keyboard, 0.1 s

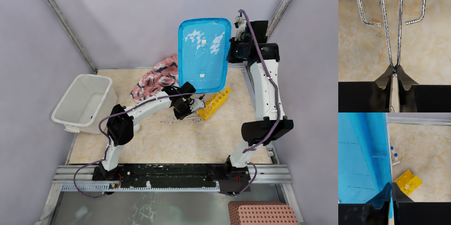R 265 509 571, -8 59 80, 100 4 7, 2. L 48 766 392, 38 92 5, 20 -2 -98, 6. Camera 859, -3 87 48, 100 3 0

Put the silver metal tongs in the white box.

R> x2 L> a13 r6 w3 q1 x6
